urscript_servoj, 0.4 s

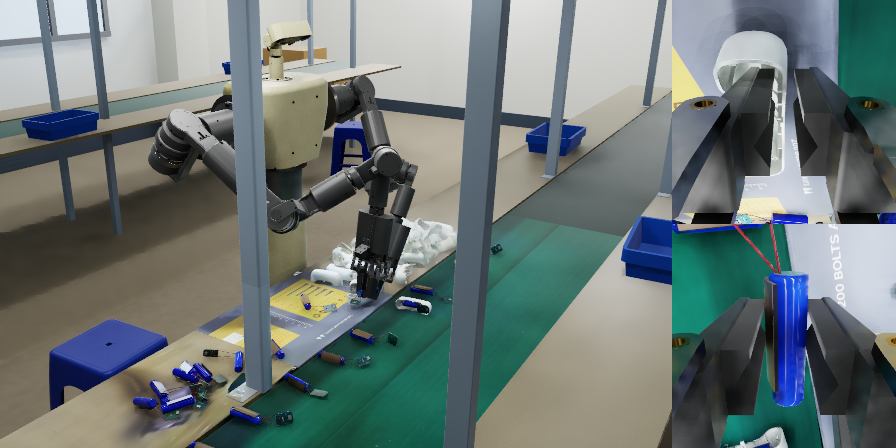R joints -37 97 55 -73 20 127 138, 411 -170 91, -4 -15 -99, -99 17 1, 19. L joints -122 -110 149 -77 -34 86 -147, 367 -72 32, -8 -46 -89, 98 -17 0, 10. Camera 1247 -1539 854, -53 78 -34, 83 56 0
servoj([-0.6528, 1.6907, 0.9594, -1.2784, 0.3551, 2.2122, 2.4088]) # right
rq_move(191) # right
servoj([-2.1233, -1.9154, 2.5967, -1.3452, -0.5898, 1.5006, -2.5735]) # left
rq_move(223) # left

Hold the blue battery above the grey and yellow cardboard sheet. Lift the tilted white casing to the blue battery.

servoj([-0.6533, 1.6847, 0.9532, -1.2813, 0.3600, 2.2097, 2.4064]) # right
rq_move(230) # right
servoj([-2.1335, -1.9050, 2.5899, -1.3757, -0.6021, 1.5250, -2.5828]) # left
rq_move(208) # left
